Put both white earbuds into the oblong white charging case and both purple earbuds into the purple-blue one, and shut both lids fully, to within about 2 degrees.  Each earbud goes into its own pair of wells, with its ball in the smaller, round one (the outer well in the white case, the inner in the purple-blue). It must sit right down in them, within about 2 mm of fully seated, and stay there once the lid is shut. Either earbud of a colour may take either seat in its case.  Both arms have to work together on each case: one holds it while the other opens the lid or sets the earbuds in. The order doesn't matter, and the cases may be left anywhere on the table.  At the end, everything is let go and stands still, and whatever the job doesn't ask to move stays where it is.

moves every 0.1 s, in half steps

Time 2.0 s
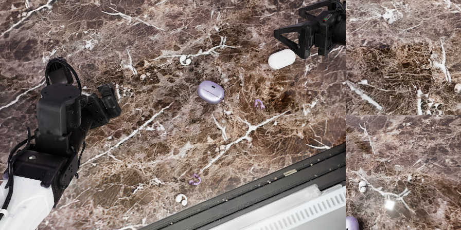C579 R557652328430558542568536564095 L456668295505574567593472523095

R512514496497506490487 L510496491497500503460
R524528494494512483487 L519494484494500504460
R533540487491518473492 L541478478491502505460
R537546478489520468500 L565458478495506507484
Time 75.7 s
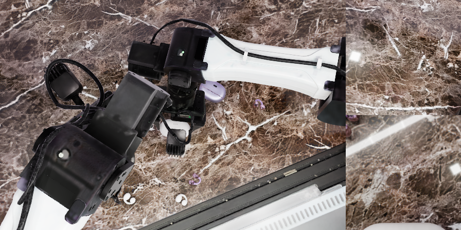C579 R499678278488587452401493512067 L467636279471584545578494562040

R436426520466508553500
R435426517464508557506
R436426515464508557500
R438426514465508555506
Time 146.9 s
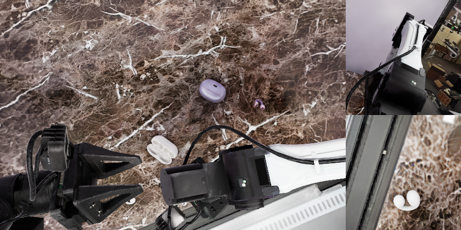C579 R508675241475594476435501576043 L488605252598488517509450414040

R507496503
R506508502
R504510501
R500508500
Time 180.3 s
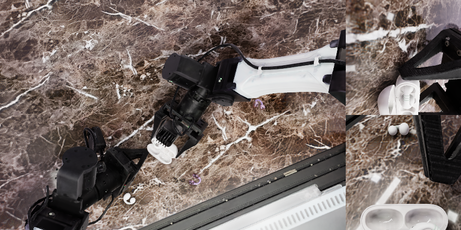C579 R494687268448549430420502560068 L484678263563562547538423552012

L497498490
L497496492
L499492497
L502492501
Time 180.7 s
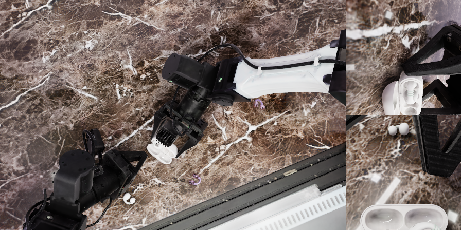C579 R494687268448549430420502560068 L483678262564561547537422550012

L502496501
hold
hold
hold
hold
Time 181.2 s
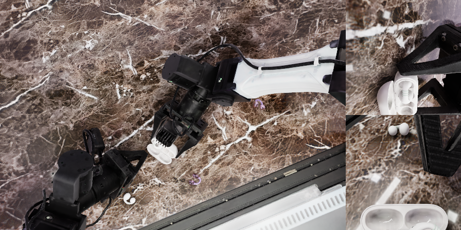C579 R494687267448549430420502560068 L483677263564560547537421550012

R500502500500500500515 L487500506495494502500
R503502499499498497515 L474498511494490504500
R503500499498498499512 L450486527491480507500
R502494505 L434474542490474509500
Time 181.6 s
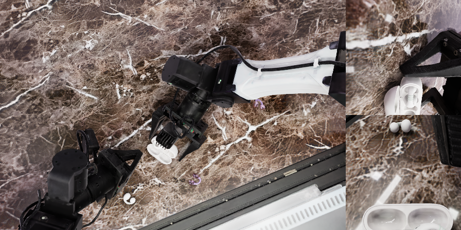C579 R494688267449550430420503560082 L479677264561562549535423554012

R501492507 L435468549492472510500
R509482514 L436460556496472509500
R518472525496500500500 L435464554496472509500
R524462531 L431460559498470510500
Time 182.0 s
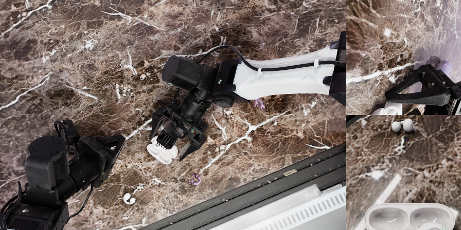C579 R495688267450551430420503560082 L470671272553563556529424558012

R521462528 L447468546499476508500
R522444530499500497500 L458470541501480507500
R518424531501498498500 L462474535500482506500
R496410505512496492495 L468476530500484506500
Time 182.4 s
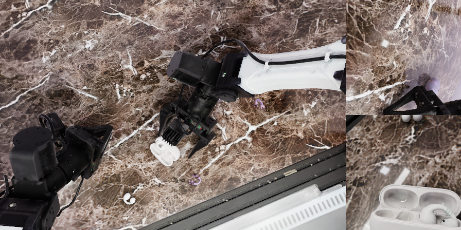C579 R500686268454555430420510560082 L465668277548564560526424560012

R469400486521496491495 L475476529500488504500
R460412482521496496491 L486484518501492503500
R459436458522494494491 L488492513499492502500
R459462447522496489491 L488492513499492502500
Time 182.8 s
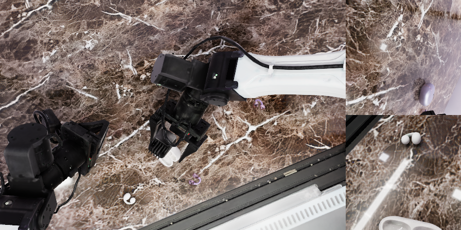C579 R495677264459564435419507558071 L464666278547564562526424559012

R453472455522498489491 L488492513499492502500
R447492455519498490491 L488492513499494502500
R457522463515500489491 L491492512499494502500
R465538473512502487491 L494494510
